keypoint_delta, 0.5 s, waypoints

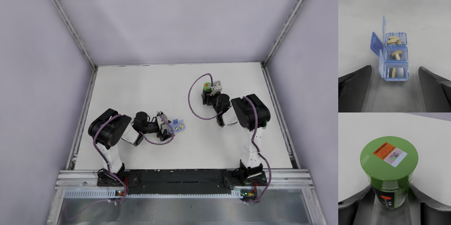R 189 917 652, -30 17 94, 95 -1 31, 50. L -25 928 432, 93 27 25, 26 -1 -96, 75. Camera 955, -3 87 50, 100 4 0

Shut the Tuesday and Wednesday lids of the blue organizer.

R508495477465512486535512508 L500500500480501573520499427
